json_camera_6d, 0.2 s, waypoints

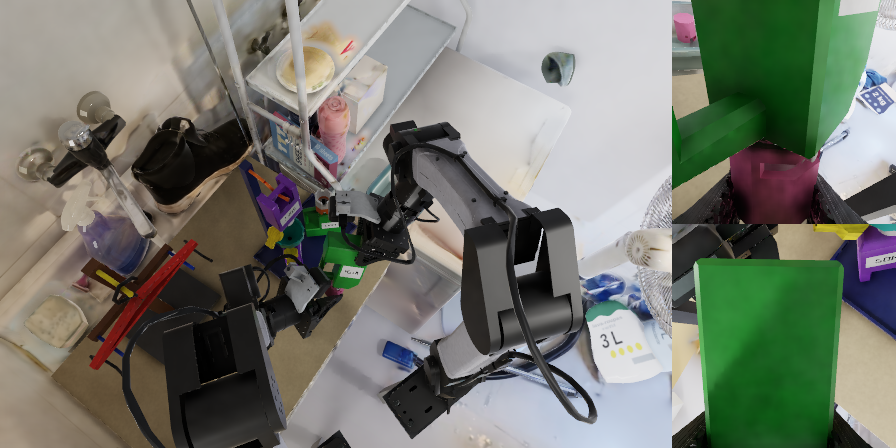R 44 48 752, -47 62 63, -1 -72 69, 40. L -7 129 829, 79 -24 57, 56 67 -49, 32. Camera 987, 0 -39 -92
{"right": {"position": [0.044, 0.048, 0.752], "rotation": [-0.885, -0.319, -0.339, -0.007, -0.719, 0.695], "gripper": 0.040}, "left": {"position": [-0.007, 0.129, 0.829], "rotation": [0.264, -0.702, -0.661, 0.555, 0.671, -0.491], "gripper": 0.032}}

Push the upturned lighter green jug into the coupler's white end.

{"right": {"position": [0.041, 0.045, 0.743], "rotation": [-0.872, -0.350, -0.343, -0.009, -0.689, 0.725], "gripper": 0.000}, "left": {"position": [0.001, 0.161, 0.835], "rotation": [0.241, -0.789, -0.565, 0.555, 0.589, -0.587], "gripper": 0.000}}
